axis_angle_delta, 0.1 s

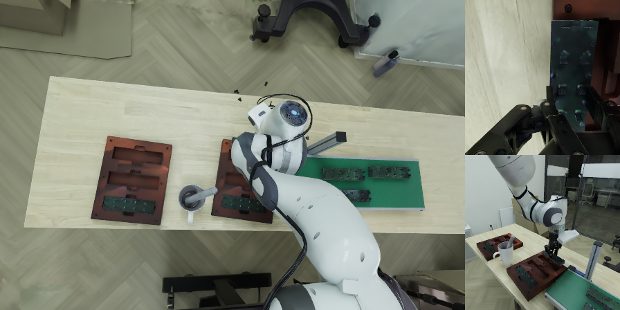R 678 -54 72, 0 0 -100, -99 17 0, 39. Camera 454 204 1004, 20 -18 -96, -3 -98 18

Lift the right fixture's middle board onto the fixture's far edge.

position: -0.3 0.1 -0.1; rotation: 0.73 -0.68 0.05 0.1; gripper: 0.0
